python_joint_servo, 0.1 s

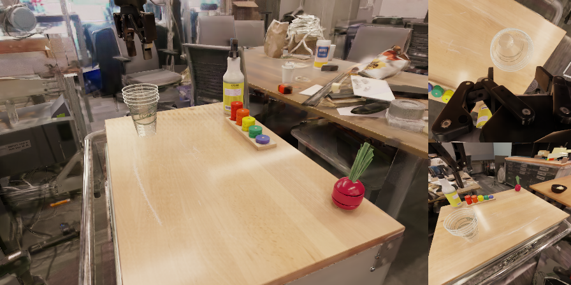R joints 12 22 16 -92 -7 115 31, 602 289 222, 3 -2 -100, 0 100 -2, 67. Camera 207 -332 343, 65 61 -46, 68 -73 -2
arm.servo_j([0.214, 0.380, 0.281, -1.614, -0.125, 2.007, 0.543])
arm.gripper.move(0.067)

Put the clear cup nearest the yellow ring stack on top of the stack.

arm.servo_j([0.208, 0.397, 0.289, -1.577, -0.097, 1.962, 0.519])
arm.gripper.move(0.086)
